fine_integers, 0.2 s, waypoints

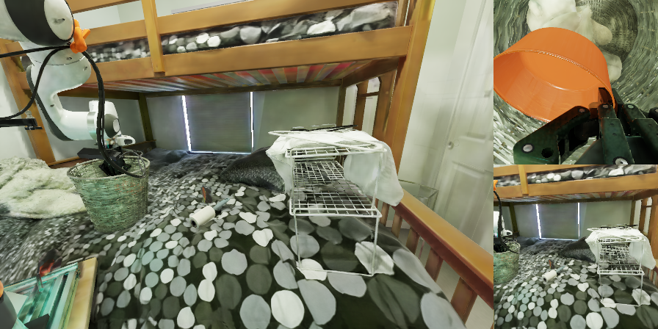R 574 -196 196, 13 4 -99, 54 83 11, 6. Camera -397 -275 491, 81 -51 -30, -54 -84 -4
57410,-19578,19606,8652,29053,1198,578

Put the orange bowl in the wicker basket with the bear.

57204,-19684,18672,8671,28818,1106,0
